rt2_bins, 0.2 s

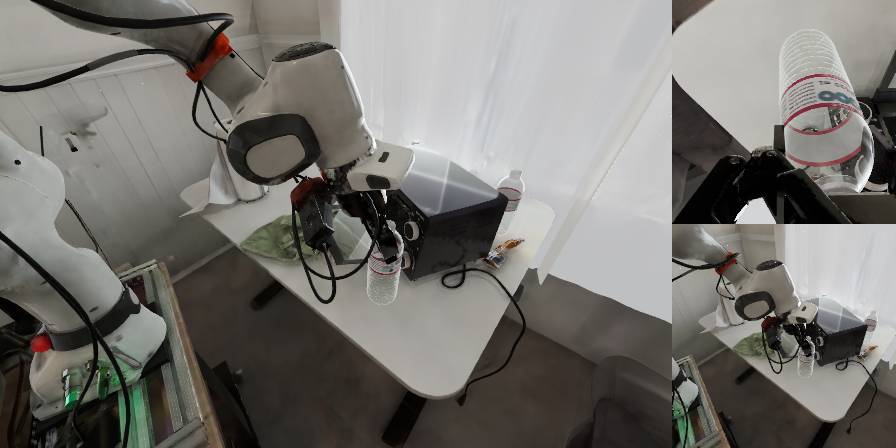R 474 -231 204, 28 -11 -95, 36 93 0, 59. Camera 200 -502 567, 42 66 -62, 81 -58 -7

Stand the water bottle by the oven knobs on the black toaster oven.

0 128 128 129 128 128 128 198
